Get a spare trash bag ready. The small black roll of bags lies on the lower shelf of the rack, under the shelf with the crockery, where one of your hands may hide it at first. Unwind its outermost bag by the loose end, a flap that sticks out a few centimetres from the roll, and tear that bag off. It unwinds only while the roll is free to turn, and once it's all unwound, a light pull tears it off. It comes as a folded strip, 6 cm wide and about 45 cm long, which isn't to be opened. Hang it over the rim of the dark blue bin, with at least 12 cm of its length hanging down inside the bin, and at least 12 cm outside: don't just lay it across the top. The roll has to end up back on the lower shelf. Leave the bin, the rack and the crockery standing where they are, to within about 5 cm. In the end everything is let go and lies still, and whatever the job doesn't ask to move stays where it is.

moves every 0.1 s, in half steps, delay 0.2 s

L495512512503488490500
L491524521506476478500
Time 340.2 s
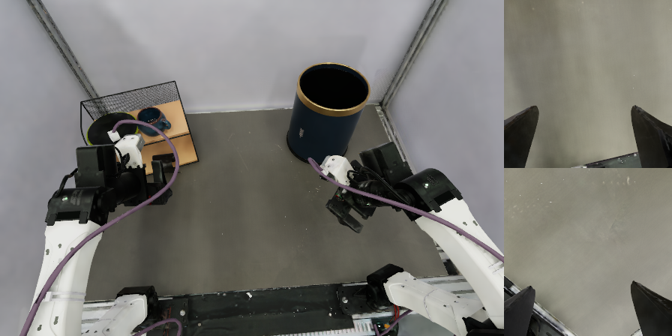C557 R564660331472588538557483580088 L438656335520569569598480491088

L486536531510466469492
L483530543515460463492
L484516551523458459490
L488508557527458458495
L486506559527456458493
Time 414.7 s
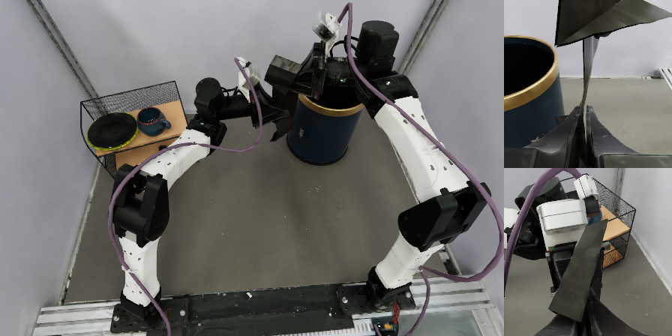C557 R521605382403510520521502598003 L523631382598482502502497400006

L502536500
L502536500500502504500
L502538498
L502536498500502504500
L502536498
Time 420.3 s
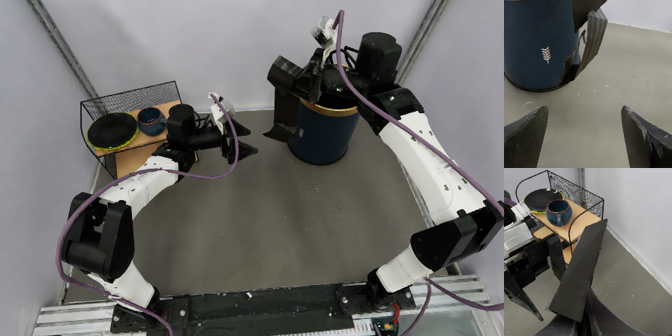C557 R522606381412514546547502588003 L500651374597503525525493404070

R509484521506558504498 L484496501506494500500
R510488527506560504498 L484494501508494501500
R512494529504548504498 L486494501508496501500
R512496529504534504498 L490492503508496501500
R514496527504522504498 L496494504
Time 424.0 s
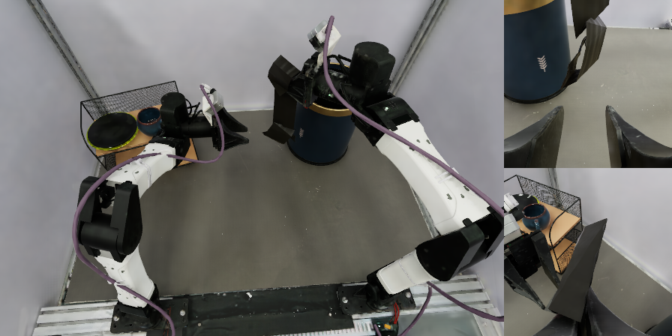C557 R522607382419513558558502581003 L496649378600498506506497400041

R491492479502440500498 L500500506498506500500
R492492477502440500498 L499500508
R496492476502454500498 L499502508
R498494476502470500498 L498506506
R500494476500482500498 L496508502
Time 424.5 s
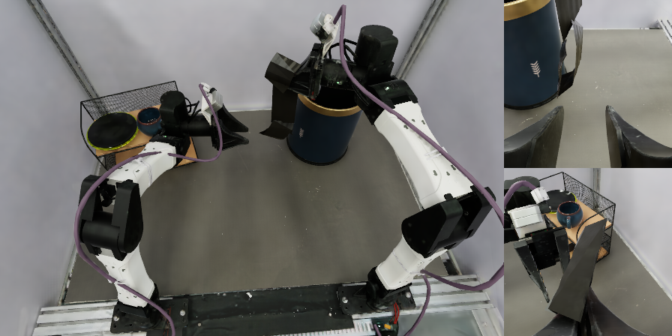C557 R521606384406511531532502595003 L496648378600497501501498400041

R501490484502490500498 L498506502
R503490490502494500498
R504490494
R504492496
R504496500
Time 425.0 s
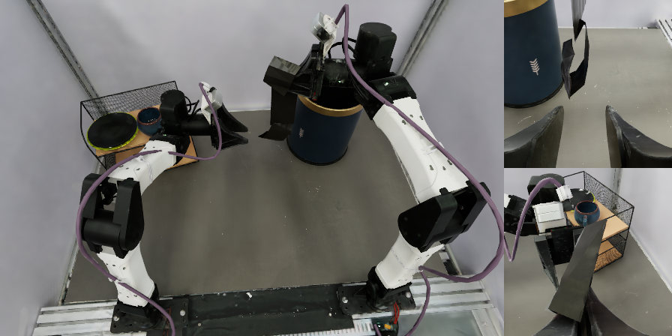C557 R521606382403511522522502598003 L496649378600498501500496400041

hold
hold
hold
R500504502
hold
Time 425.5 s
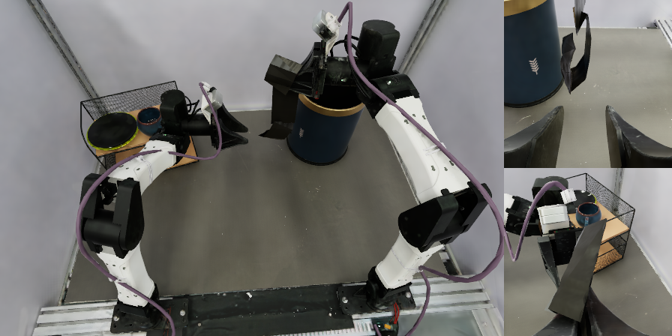C557 R521605381403511521521501598003 L496649378600498501500496400041

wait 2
L510498497502498500492
L523498492500498500492
L533498488500496500486
L541498483500496500491
L549498483500498500492
L549498485
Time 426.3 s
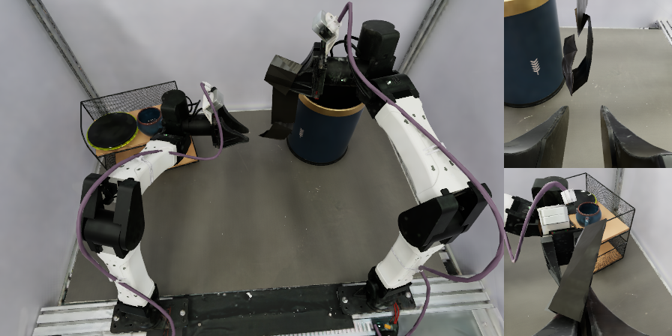C557 R521605381403511521521501598003 L497649378600498502501496400028

L549498491
L552498496
L554498500
L556498504
L542502503
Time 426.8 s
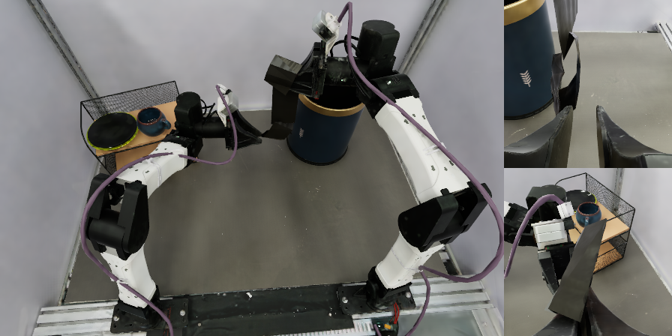C557 R521605381403511521521501598003 L507648376600498501501497400024

L538502503
L534502502
L534502504
L528502502
L526504500
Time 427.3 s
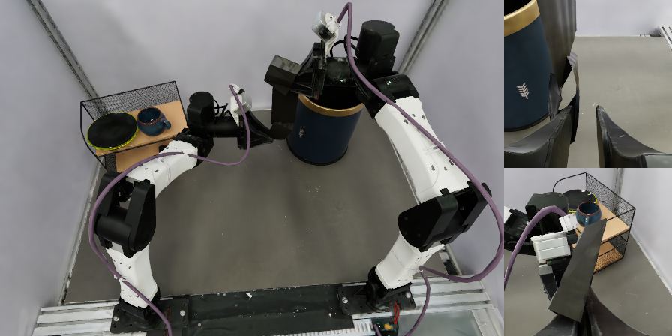C557 R521605381403511521521502598003 L513649377600498501501497400024

L524502498
L526500498
L528500498
L528500498
L524502498
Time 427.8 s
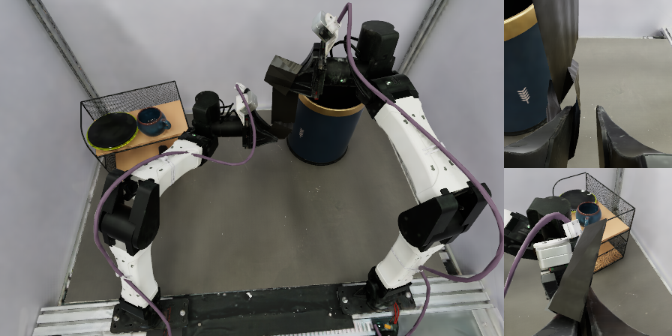C557 R521605382403511521521501598003 L517649377600498502502497400024

L518502497498498500489
L512500497498498500489
L510500497498498500492
L508500497
L508500495
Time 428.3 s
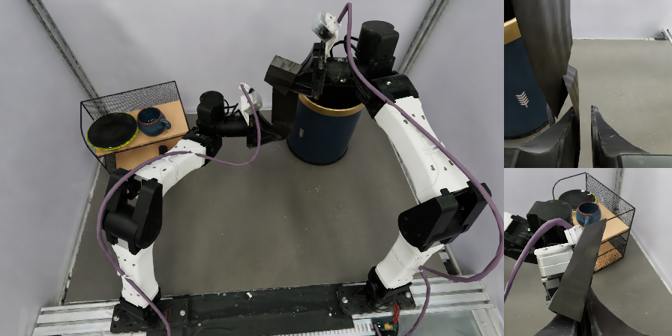C557 R521605382403511521521501598003 L519649378600498502502497400013

L508500495
L506500496500500500487
L502500498500500500487
L500500500500500500493
hold
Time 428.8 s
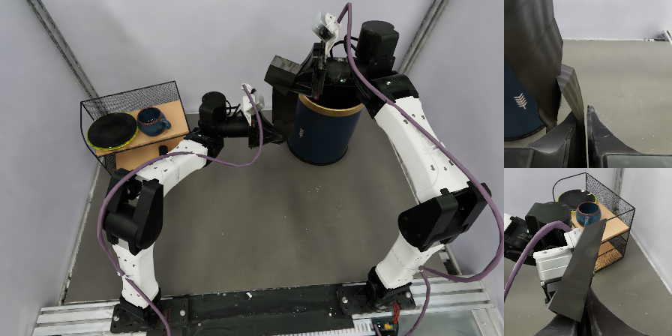C557 R521605382403511521521501598003 L520649377600498503503496400003

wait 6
L500506500
L500512500
L500514500
L502520500
L502526502
L502530502
L500534502
L500538500
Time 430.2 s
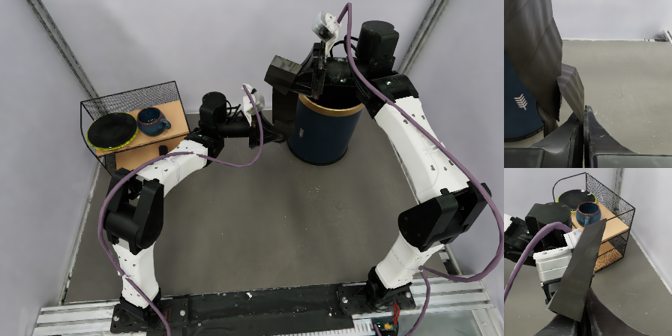C557 R521605382403511521521501598003 L521649377600498503503497400003

L500536500
L502540500
L502544500
L500548498
L500552498494500502498
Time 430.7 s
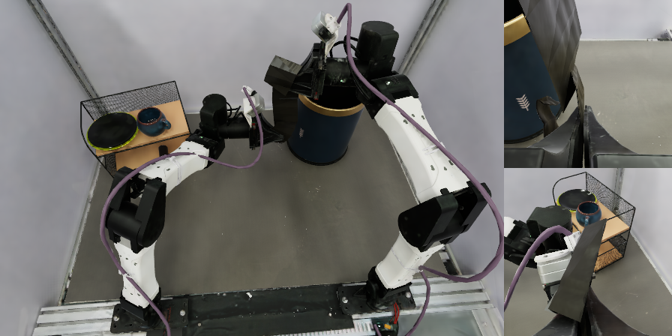C557 R521605382403511521521502598003 L521650378600497503503499400003

L500558498492500503498
R500494500 L500558498490500503498
R500494500 L500560498488500505498
R500494502 L500566498486500505498
R500492502 L500568498485500507498
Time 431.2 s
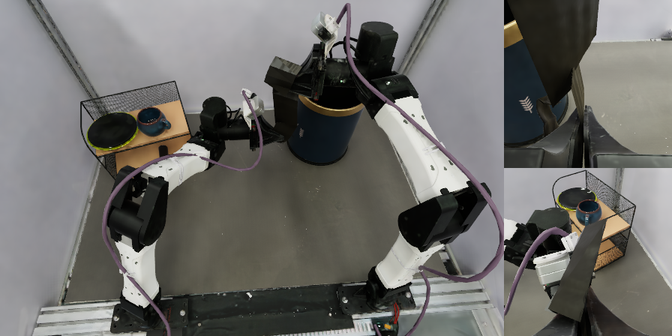C557 R521606382403512521522503598003 L521652379600495503503503400003

R500492502 L500574498483500507498
R498492500 L500500500500500500498
R498492500 L500500500
R498492500
R498492500
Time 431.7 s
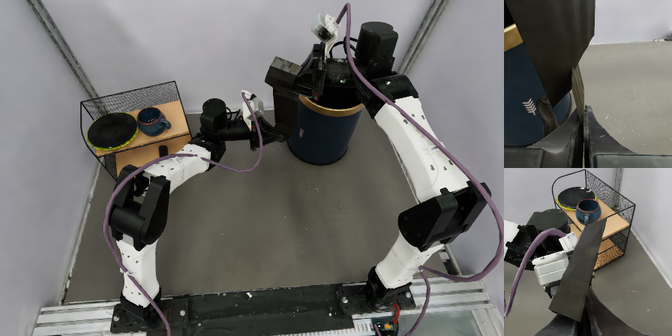C557 R521606382403512521522503598003 L521652379600494503503505400003

R498494500
R498494498 L500504498
R498494500 L500504498
R506492500502500506498 L502506498498500496498
R512490501501500510498 L502508498499500490498
R516490499501500514498 L504510498499500486498
